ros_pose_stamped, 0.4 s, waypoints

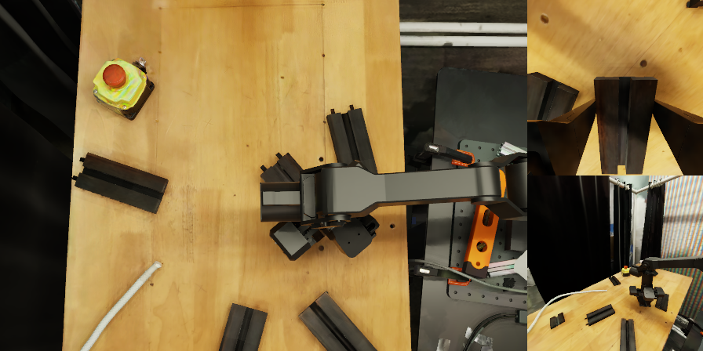R 425 70 43, 0 0 -100, 67 74 0, 59. Camera 501 217 1124, 3 -18 -98, -99 -14 0
pose: {position: {x: 0.4249, y: 0.0696, z: 0.0428}, orientation: {x: -0.359, y: -0.934, z: 0.000, w: 0.001}}
gripper: {position: 0.0591}

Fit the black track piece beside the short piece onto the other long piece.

pose: {position: {x: 0.4381, y: -0.0685, z: 0.0421}, orientation: {x: -0.483, y: -0.875, z: 0.000, w: -0.002}}
gripper: {position: 0.0472}
